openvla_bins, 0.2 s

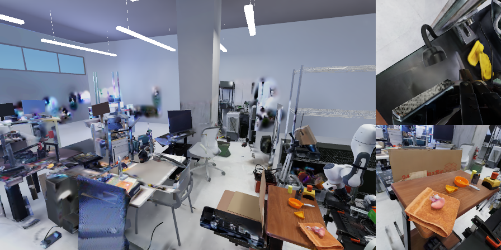R 1201 598 1328, 48 87 14, 47 -11 -88, 0. Camera 888, 0 -98 -22

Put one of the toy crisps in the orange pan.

139 129 121 111 125 125 0
